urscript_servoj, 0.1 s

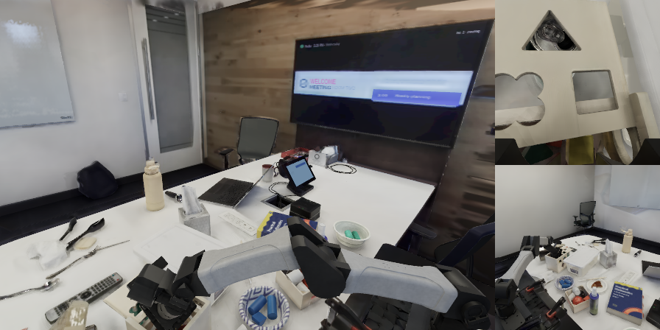R joints 38 171 146 -38 30 23, 511 318 75, 62 -14 -77, 6 -97 22, 41. Camera 92 542 669, 62 -71 -34, -75 -66 3
servoj([0.6716, 2.9771, 2.5513, -0.6649, 0.5168, 0.4021])
rq_move(115)

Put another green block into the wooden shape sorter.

servoj([0.6701, 2.8399, 2.5114, -0.7424, 0.4907, 0.4038])
